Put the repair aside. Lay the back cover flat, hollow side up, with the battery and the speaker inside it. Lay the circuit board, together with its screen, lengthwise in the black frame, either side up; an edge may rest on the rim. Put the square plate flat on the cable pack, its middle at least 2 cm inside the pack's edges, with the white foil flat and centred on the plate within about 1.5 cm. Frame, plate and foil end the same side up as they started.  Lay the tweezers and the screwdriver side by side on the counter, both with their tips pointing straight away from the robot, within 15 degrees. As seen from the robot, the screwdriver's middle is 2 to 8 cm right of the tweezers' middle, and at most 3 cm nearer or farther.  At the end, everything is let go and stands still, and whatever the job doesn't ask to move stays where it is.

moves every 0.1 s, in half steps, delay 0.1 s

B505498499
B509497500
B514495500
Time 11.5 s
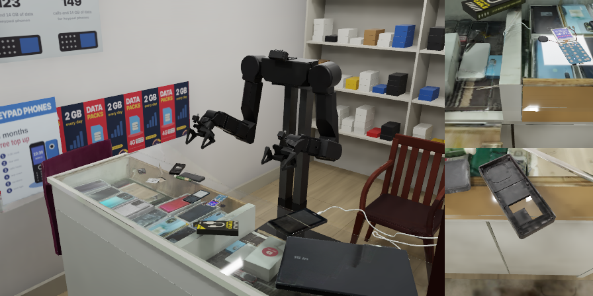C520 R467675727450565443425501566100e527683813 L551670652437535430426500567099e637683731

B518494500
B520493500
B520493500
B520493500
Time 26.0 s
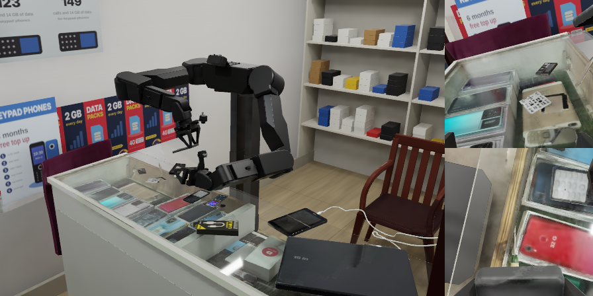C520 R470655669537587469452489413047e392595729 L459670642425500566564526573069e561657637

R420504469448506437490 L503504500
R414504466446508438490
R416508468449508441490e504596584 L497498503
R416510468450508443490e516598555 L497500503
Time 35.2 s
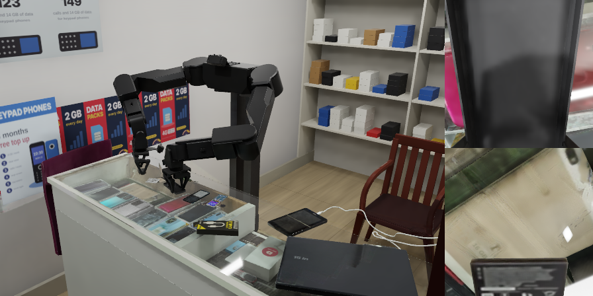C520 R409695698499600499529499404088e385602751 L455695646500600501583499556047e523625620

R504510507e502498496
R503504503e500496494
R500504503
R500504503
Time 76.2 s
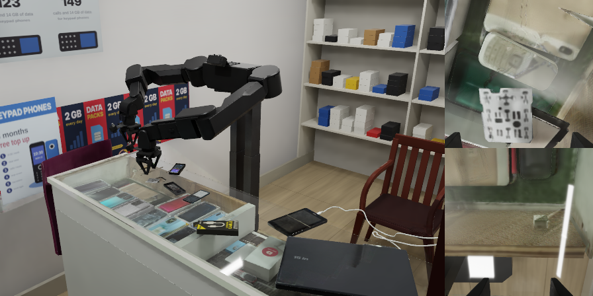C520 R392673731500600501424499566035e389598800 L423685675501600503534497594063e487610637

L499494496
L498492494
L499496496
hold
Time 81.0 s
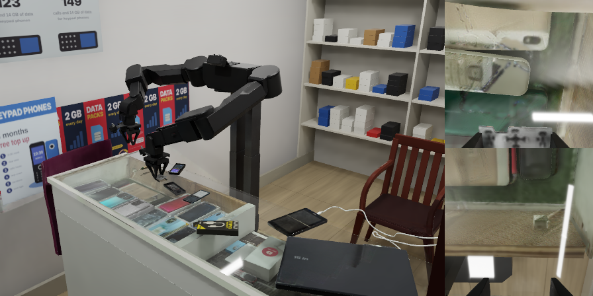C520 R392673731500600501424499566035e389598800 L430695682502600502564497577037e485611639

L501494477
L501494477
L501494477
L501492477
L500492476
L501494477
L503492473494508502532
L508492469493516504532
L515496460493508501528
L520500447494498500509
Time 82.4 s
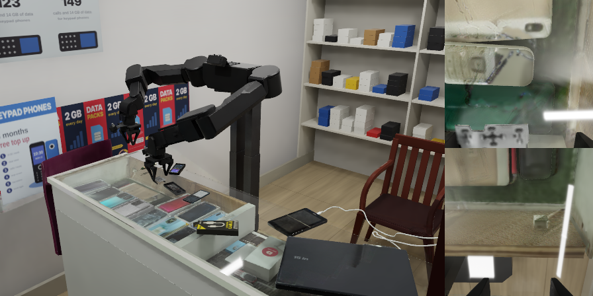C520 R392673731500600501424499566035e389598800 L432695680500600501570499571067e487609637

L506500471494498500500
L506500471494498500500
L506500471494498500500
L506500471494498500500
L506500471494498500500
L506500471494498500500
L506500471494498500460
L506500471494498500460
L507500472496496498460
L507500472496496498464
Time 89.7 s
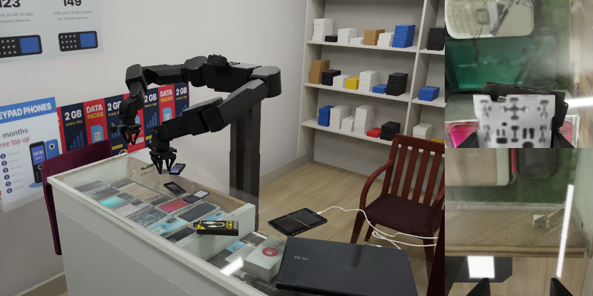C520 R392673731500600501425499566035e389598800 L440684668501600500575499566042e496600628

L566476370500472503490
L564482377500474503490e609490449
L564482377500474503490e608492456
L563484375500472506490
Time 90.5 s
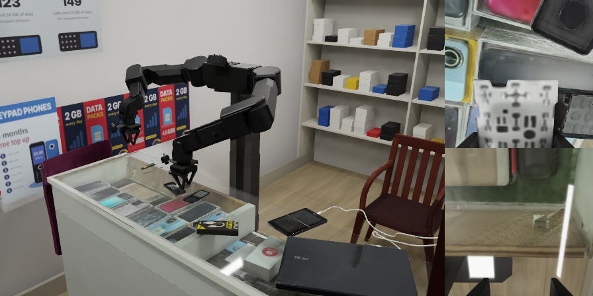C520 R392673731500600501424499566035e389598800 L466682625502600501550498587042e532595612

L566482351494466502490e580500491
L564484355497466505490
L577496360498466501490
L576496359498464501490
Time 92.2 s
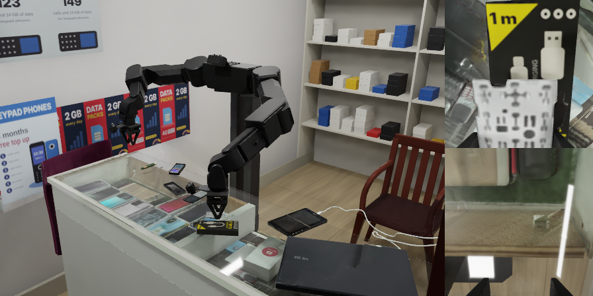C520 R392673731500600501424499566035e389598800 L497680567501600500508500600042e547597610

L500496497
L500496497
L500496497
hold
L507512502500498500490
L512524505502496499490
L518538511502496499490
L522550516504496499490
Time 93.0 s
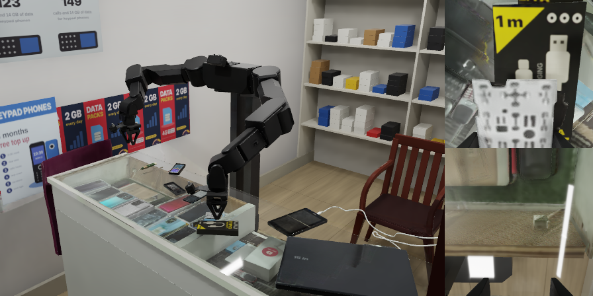C520 R392673731500600501424499566035e389598800 L497681566500600499506501600042e547597610

L522546516
L519536510
L514526504
L513522502
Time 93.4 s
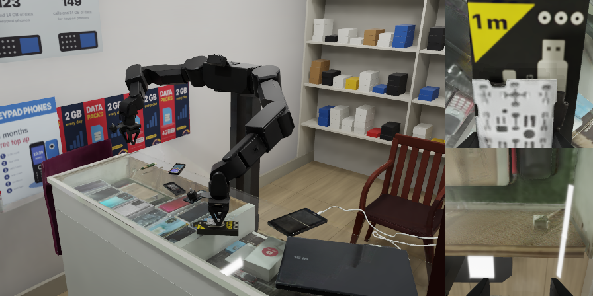C520 R392673731500600501424499566035e389598800 L498687569499600500506500600042e547600610

L514516498
L511512501
L508510501
L508510503
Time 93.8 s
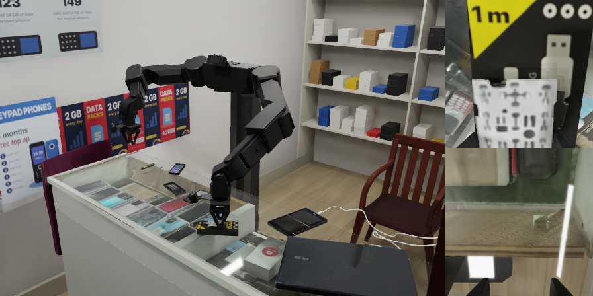C520 R392673731500600501424499566035e389598800 L499689568499600500505500600042e547601610

L508510503
L508510503
L507510502
L506506500
L503502500
hold
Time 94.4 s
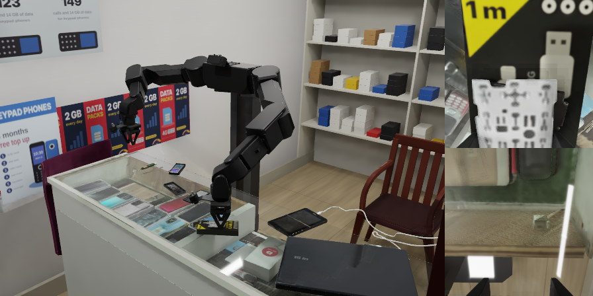C520 R392673731500600501424499566035e389598800 L499689568500600501505499600042e548601611

hold
L500486500500500500523
L500470500500500500523
L498434507498500501522
L496400514498500504505
L498388515498502507500
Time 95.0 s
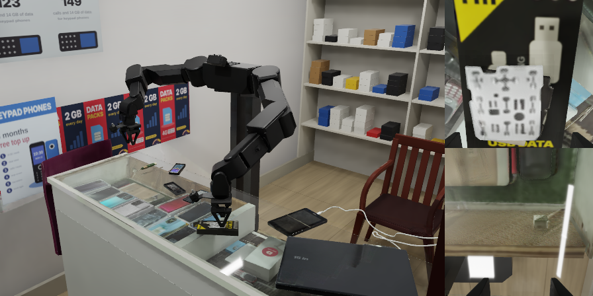C520 R392673731500600501424499566035e389598800 L501685570504600501504499600063e550599610

L496404522499502508500
L492444521501504507500
L489470512500504506500
L493482504
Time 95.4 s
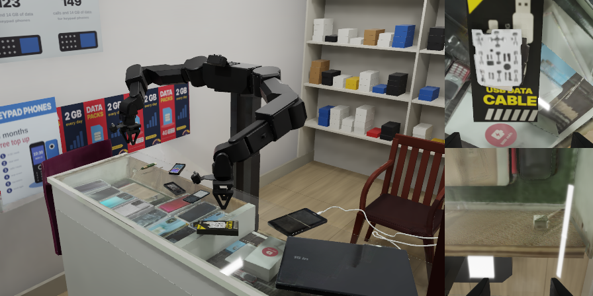C520 R392673731500600501424499566035e389598800 L502672572503600500504499600063e558592611

L493482504
L493482501
L494482500
L496484498
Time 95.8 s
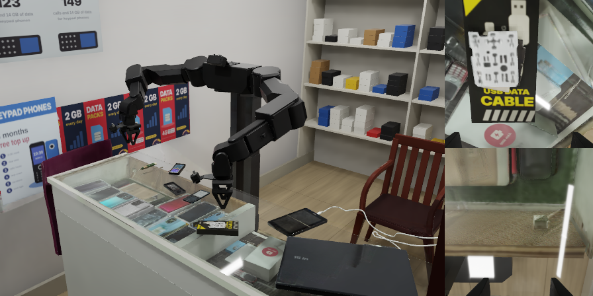C520 R392673731500600501424499566035e389598800 L501672573503600500505499600063e558592611

L499490498
hold
hold
hold
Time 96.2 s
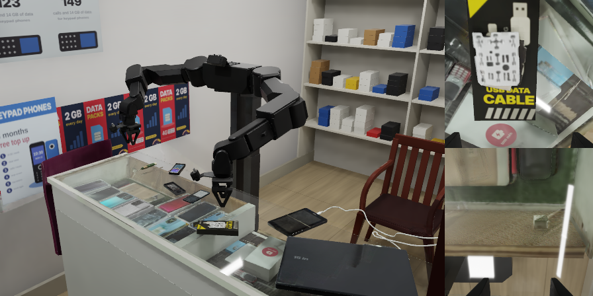C520 R392673731500600501424499566035e389598800 L501670573501600500505500600063e559591611

hold
hold
hold
hold
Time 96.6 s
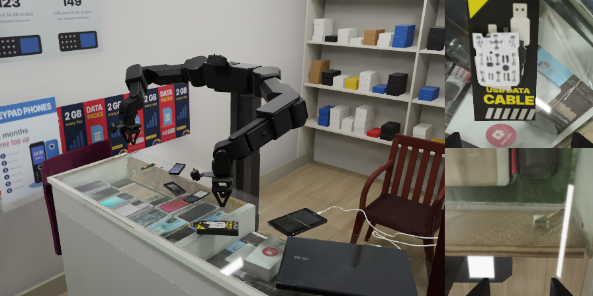C520 R392673731500600501424499566035e389598800 L501670573501600500505500600063e559591611

hold
hold
hold
hold
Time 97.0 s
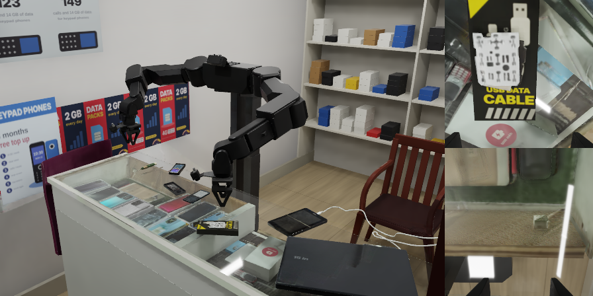C520 R392673731500600501424499566035e389598800 L501670573501600500505500600063e559591611

hold
hold
hold
hold
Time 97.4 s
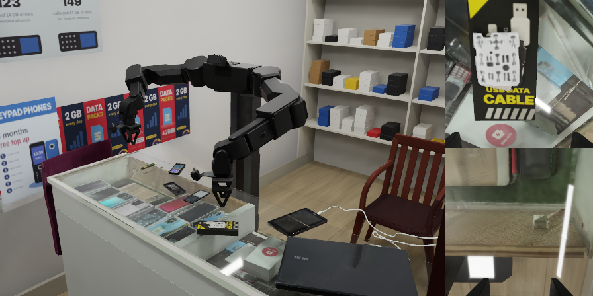C520 R392673731500600501424499566035e389598800 L501670573501600500505500600063e559591611

done
